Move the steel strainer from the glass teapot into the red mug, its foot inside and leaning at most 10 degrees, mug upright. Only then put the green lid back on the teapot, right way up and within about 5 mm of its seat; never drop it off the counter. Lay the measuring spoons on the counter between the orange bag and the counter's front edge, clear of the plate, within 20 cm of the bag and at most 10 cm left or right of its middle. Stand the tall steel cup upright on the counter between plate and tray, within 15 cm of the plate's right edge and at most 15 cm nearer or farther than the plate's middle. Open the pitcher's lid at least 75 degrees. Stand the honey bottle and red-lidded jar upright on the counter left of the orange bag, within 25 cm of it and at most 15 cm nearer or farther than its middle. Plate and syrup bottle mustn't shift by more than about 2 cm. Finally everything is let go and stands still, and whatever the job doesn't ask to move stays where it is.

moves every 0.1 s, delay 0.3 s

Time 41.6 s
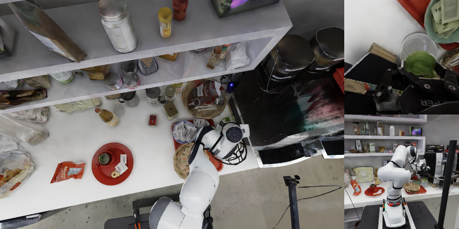C575 R589778302523594525425501566076e510669201

R499502501
R499502500
R499502500
R499502499
R499502499
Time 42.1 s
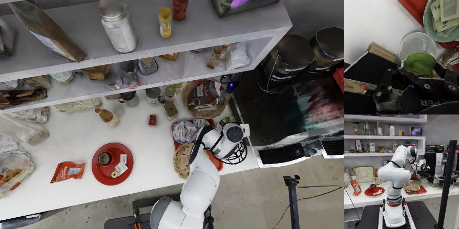C575 R589778303523594526425500566076e510670201

R498502499
R498502499
R499502499
R499502499
R499499499
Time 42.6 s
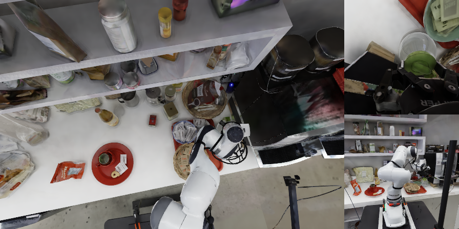C575 R589778303522594526425500566076e511670201

R500497500
R500496502
R501495503
R502497504
R502498504
R503500503
R503501502
R503501501
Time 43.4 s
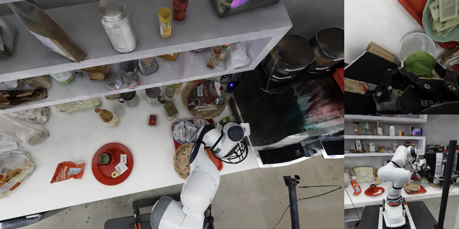C575 R589778303522594525425500566076e511671201

R502501501
R502501500
R502501500
R502501500
R502501500
R502501500
R502501500
R502501499500500499514
R502501499500500499512
R502501499500500499512
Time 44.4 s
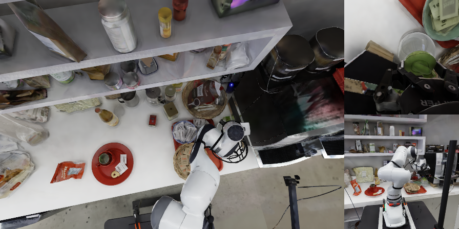C575 R589778304522594526424500565076e511671202

R502499500501500499506
R500476501
R498454502
R477450509502496498500
R455452514502493498500
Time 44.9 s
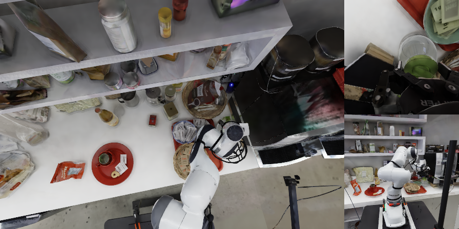C575 R589781303521595525424500565088e511672202

R432468519502489498500
R419482521501487497500
R417493522502486496500
R420499522503485495500
R430513524503486495500
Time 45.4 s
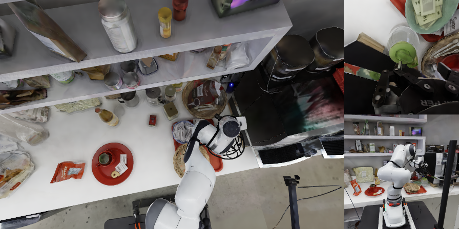C575 R578768313521593531420498560088e506667201

R439523526503486495500
R457533525503488495500
R471541526504489495500
R488530519503493496500
R498516514502495496500
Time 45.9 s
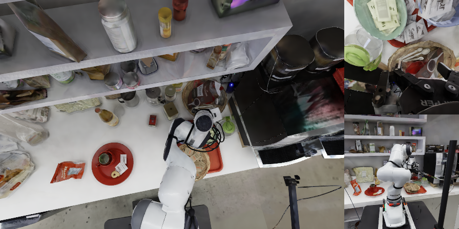C575 R548773325516591538411497545088e497667204

R503502509502497497500
R504493507502498497500
R503490505501498498500
R501492504
R500495501
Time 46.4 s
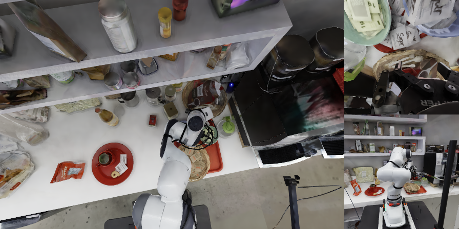C575 R543784329516590541408498539088e496675208

R499497499
R499498498
R499498498
R499498498
R499498498
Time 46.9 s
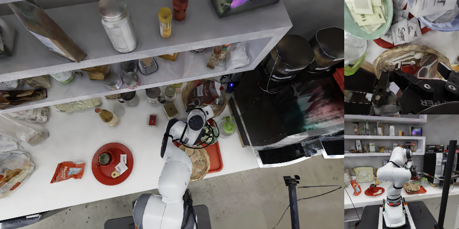C575 R543782331517589542407500537088e496675208

R499498498
R499499498
R499499497
R500500497
R500501497
R500501498
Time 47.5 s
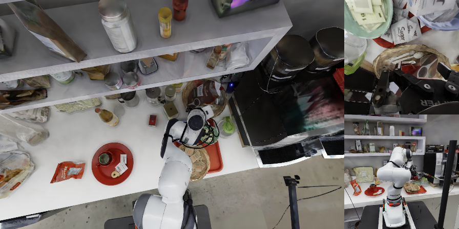C575 R543782331517589542407500537088e496675207

hold
hold
hold
hold
hold
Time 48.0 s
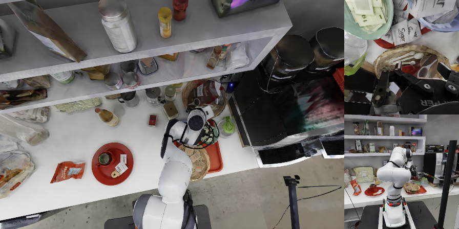C575 R543782330516589542407500537088e497674207

R501510503500503500478
R503519507500505500478
R505528510500506499481
R506535514500506498490
R508537519501504497500
R508537522501502497500
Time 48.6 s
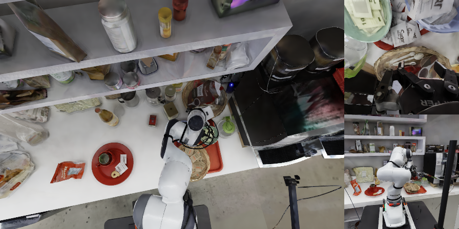C575 R543783330516590541408498540072e497675208

R507532524501500497500
R507528525501500497500
R507523525
R506522524
R505521523
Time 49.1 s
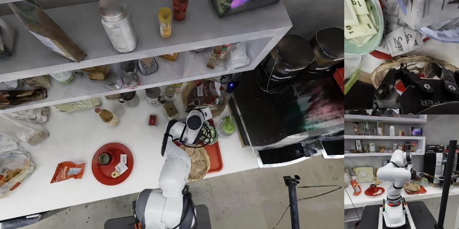C575 R544794332518590540410498544066e497685210

R504520523
R504516519
R502513515
R501511511
R501509508
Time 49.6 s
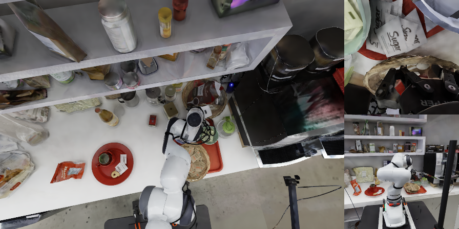C575 R545799337518590541410498545066e498694212

R501508507
R501508506
R500507506
R498506505
R496505504
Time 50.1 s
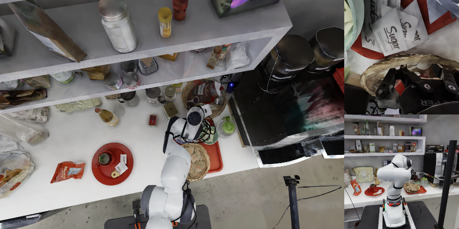C575 R546800339519589541410498545066e499698212

R495504503
R495503502
R494503501
R494503501
R494503501
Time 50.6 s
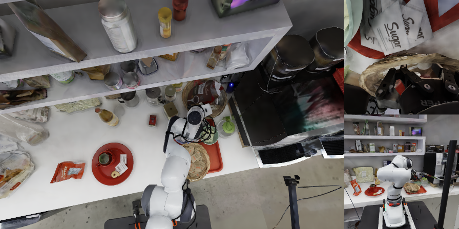C575 R547801340520589541410500544066e499701212

R494503501500499500460
R494503501500499500460
R495503501500499500460
R496503499500499500460
R497503499500500500460
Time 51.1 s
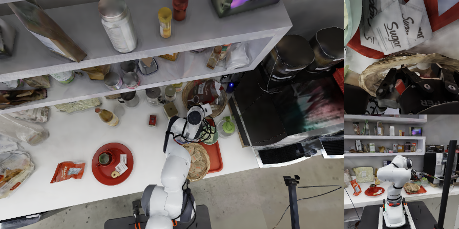C575 R547801341520589541410500544059e499702212

R497503499500500500460
R497503499
R497503499
R497503499
R497503499
R497503499
R497503499
R497503499
R497503499
R497503499
R497503499
R497503499
R497503499
R497495493
R498487487
R498477480
R497467474
R494454470
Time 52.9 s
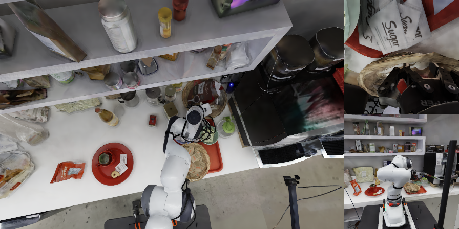C575 R547801341520589541410500544054e498700212

R491442468499498500490
R484428461498494501490
R478420453497491501490
R471415444495488502490
R463415437494486503490
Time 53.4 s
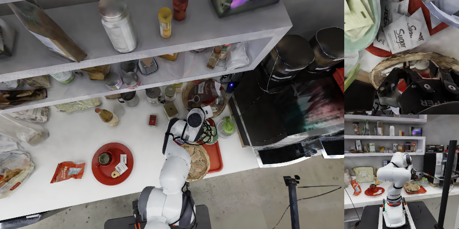C575 R547794335521589540411500545054e497688211

R449424431493484504490
R439433426492483504490
R428449425492483504490
R421463425492483503490
R417474427493483503490
